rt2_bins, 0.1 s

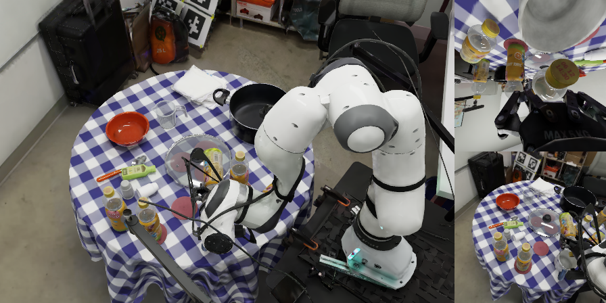R 468 165 150, 58 -61 -53, 73 69 0, 59. Camera -29 715 1276, 38 -48 -79, -78 -63 0

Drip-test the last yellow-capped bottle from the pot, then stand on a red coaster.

0 132 132 130 139 138 126 197
